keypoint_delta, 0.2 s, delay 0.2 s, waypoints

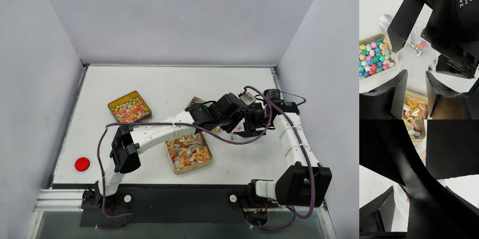R 242 770 450, -31 88 35, -14 -41 90, 73. L 212 729 431, 63 62 47, 60 -1 -80, 27. Camera 943, 1 86 52, 100 -1 0

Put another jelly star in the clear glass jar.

R500500500494483536506517462 L445474499485501525479508506
